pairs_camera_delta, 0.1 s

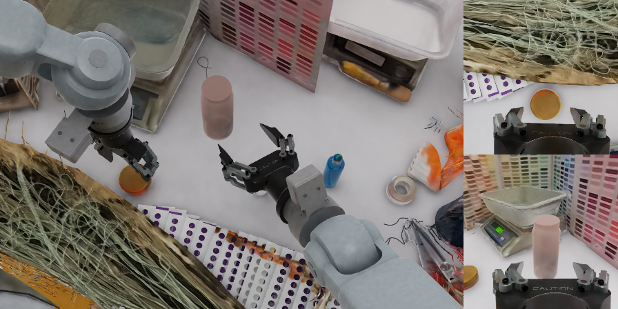R 15 -29 959, -44 -54 72, 88 -44 20, 79. L -173 25 977, 0 44 90, -86 -45 22, 75. Camera 952, 0 -43 -90

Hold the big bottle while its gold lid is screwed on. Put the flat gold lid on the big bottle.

R: position x=-2 y=-1 z=+1 rotation rx=+0.1 ry=-0.1 rz=-0.1 grip=+1 | L: position x=+0 y=+0 z=+0 grip=+1
